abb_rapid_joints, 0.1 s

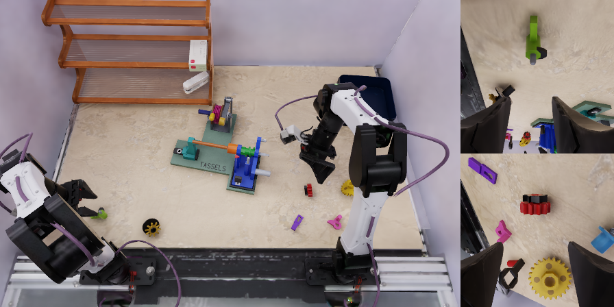R joints 5 117 90 -88 -19 -77, 272 -258 82, -43 29 -85, 86 -15 -48, 69. L joints 45 77 52 -70 8 -56, 158 385 98, 3 -17 -99, 98 19 0, 46. Camera -154 12 966, 48 -1 -88, 0 -100 1
T_ROB_R: MoveAbsJ [4.7,116.5,89.6,-87.6,-19.1,-76.6], vmax, fine, tool0;
T_ROB_R: g_MoveTo 69.4;
T_ROB_L: MoveAbsJ [44.7,76.9,52.3,-70.4,8.4,-55.7], vmax, fine, tool0;
T_ROB_L: g_MoveTo 45.6;

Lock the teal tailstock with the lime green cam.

T_ROB_R: g_MoveTo 70.1;
T_ROB_L: MoveAbsJ [44.7,79.5,48.7,-62.4,8.3,-54.3], vmax, fine, tool0;
T_ROB_L: g_MoveTo 31.9;
